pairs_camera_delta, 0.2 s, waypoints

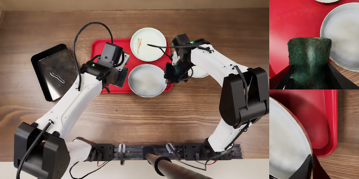R 151 -37 802, -28 43 85, 95 26 18, 3. L -67 -61 736, 16 -7 98, 92 38 -13, 43. Camera 806, -1 -31 -95

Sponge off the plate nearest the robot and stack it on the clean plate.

R: position x=+2 y=-33 z=-36 rotation rx=+4.7 ry=-1.4 rz=+0.4 grip=-3 | L: position x=+0 y=+0 z=+0 grip=-11
